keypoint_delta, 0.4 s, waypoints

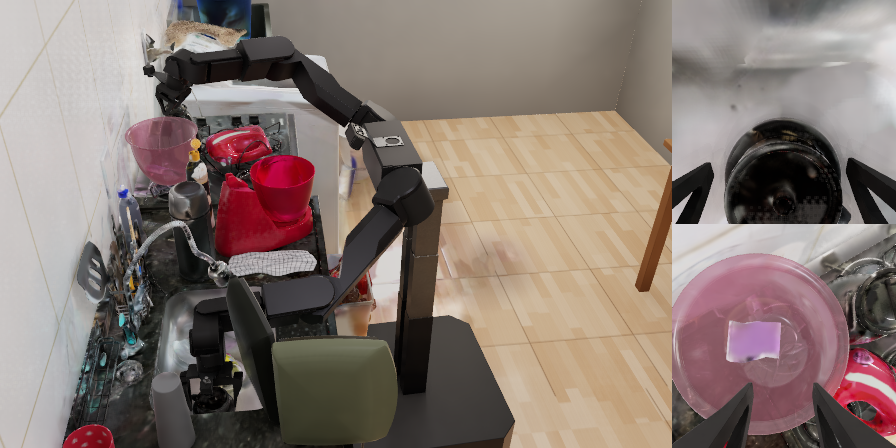R -497 913 1947, -31 93 17, 40 -4 92, 45. L -288 1281 1128, 4 94 -34, -100 1 -10, 99. Base. Camera 1317, 0 56 83, 100 0 0

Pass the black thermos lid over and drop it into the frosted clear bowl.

R500500500498500496502500504 L496504508501500494508501509 B500500500
